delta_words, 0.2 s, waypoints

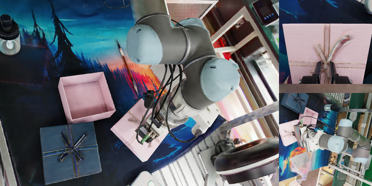R 304 665 230, 0 100 0, -64 0 -77, 14. Camera 761, 35 83 43, 92 -39 0

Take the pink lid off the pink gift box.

R right 17 down 22 near 5 ccw 1 close 14
